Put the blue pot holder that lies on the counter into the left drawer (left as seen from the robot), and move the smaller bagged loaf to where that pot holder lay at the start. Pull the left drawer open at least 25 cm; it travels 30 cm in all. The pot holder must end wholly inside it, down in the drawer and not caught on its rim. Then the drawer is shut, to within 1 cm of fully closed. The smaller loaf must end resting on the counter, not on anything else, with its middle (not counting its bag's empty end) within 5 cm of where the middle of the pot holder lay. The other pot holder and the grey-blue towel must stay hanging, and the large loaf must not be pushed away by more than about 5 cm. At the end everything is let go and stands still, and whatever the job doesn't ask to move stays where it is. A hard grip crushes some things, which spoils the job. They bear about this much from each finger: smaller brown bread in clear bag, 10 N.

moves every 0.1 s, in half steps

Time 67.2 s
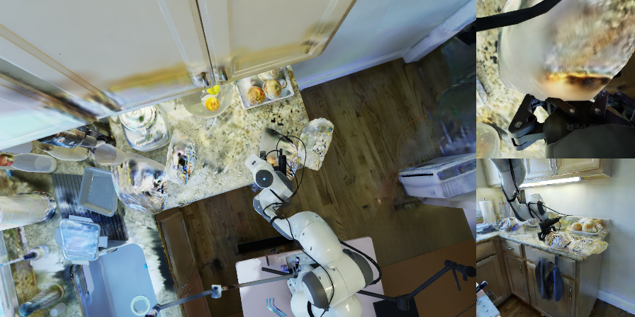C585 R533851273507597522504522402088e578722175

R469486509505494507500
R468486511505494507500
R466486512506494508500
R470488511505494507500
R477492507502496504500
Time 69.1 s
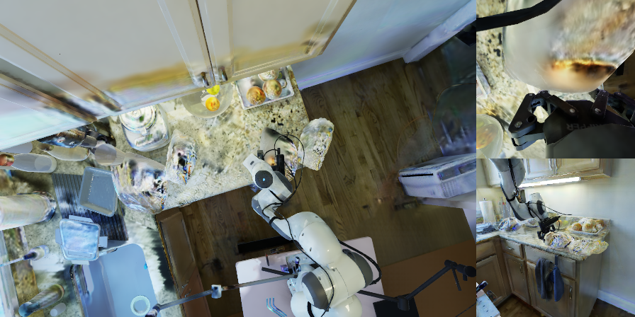C585 R529849274504597524506524403088e577722175

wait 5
R505500491
R509500481
R514500470
R519500462
R521496457
R523490456
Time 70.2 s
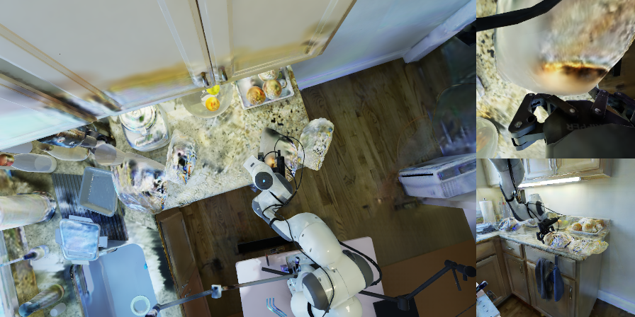C585 R530851270505597522506522403088e578721174

R522488454
R520486455506500504500
R516488465506500504500
R513488473506500504500
R508488482505500502500
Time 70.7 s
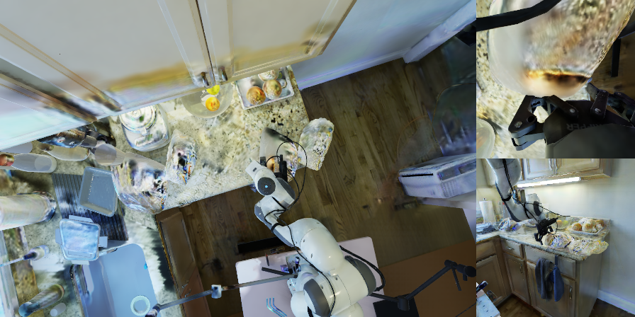C585 R533851266505597522506522403088e578719170

R505490487
R504490490506500504500
R502490490506500504500
R505492491
R506492493
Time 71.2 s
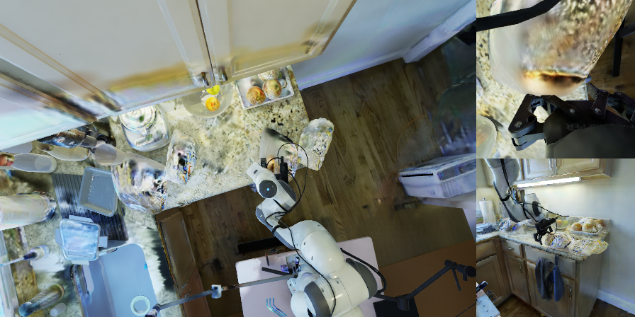C585 R533850265503597524506524403088e578718169

R503494497
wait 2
R499502503
R499504503
R499504503
R499504503
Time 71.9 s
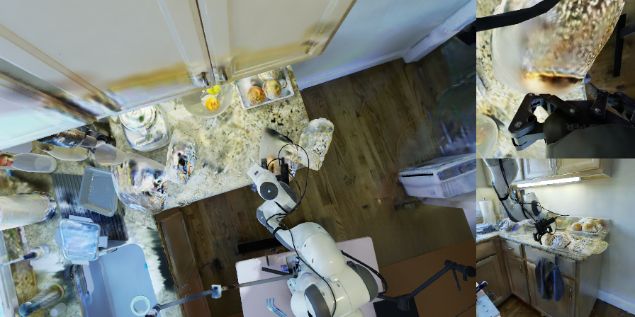C585 R534849264503597525506525403088e578717167

R499504503
R499504503
R497504503
R497504503
R497504503
R497504503
R497502503
R497500503
R497498503
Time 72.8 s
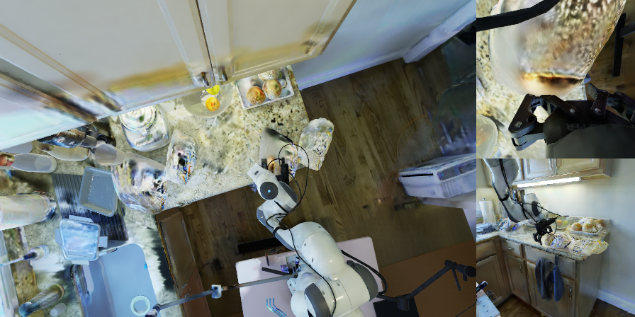C585 R534850264503597525506524403088e578717167

R497498503
hold
hold
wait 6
R482490494
R462482488
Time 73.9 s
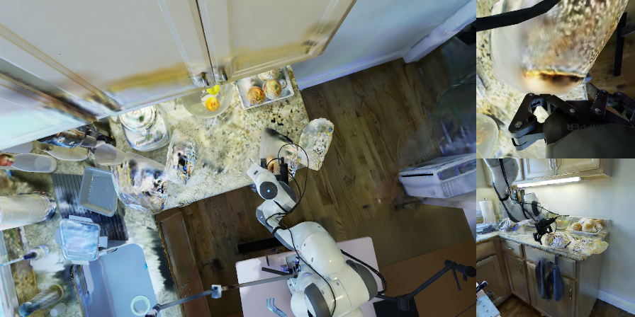C585 R533849264503597525506525403088e578717168

R440456480
R428432474
R438390472
R454354474
R473338477
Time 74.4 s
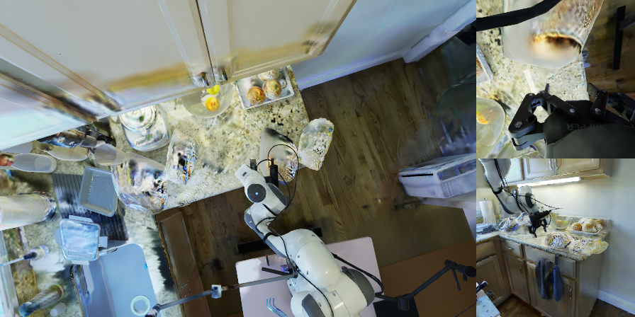C585 R519835262501597525504525403088e575714161

R486336478498498494500
R495362478498498494500
R498390479498496494500
R501436482497496497500
R504470483495496498500
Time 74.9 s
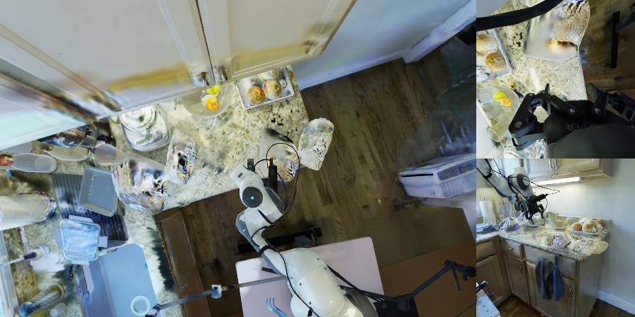C585 R516812261503596526504526404088e574710149

R507492486495496498500
R507500486495496498500
R508500488495496498500
R508500488495496498500
R507498491
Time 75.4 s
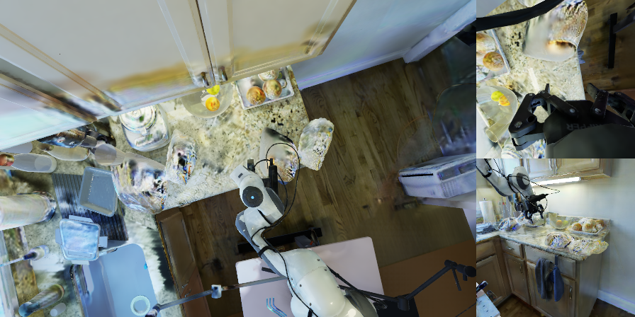C585 R516812260503597524505524403088e574710148

R505496496
R504494498
R504494498
R502496499
hold
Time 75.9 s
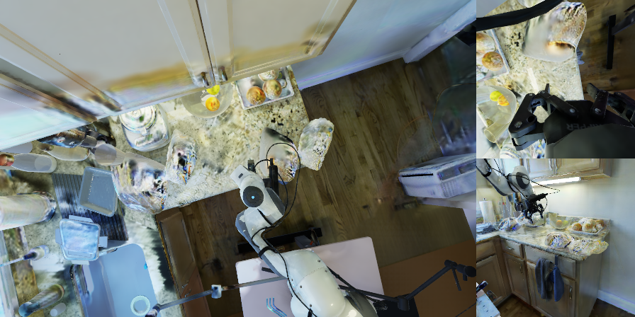C585 R517812259503597524506524403088e574710148

hold
hold
hold
hold
hold
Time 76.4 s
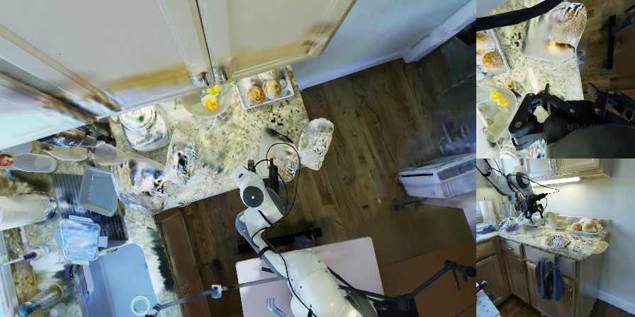C585 R517812259503597524506524403088e574710148

hold
hold
hold
hold
hold
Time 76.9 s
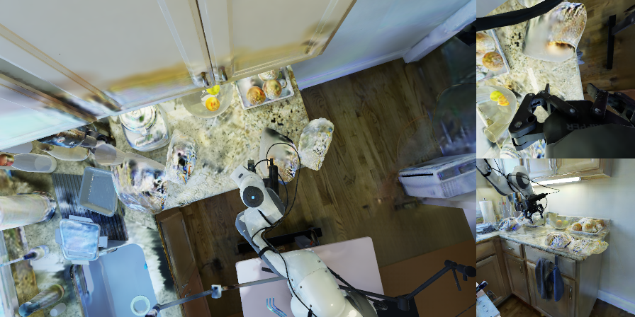C585 R517812259503597524506524403088e574710148

hold
hold
hold
hold
hold
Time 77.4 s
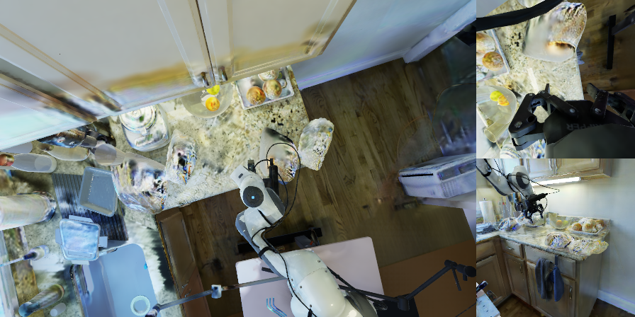C585 R517812259503597524506524403088e574710148

done
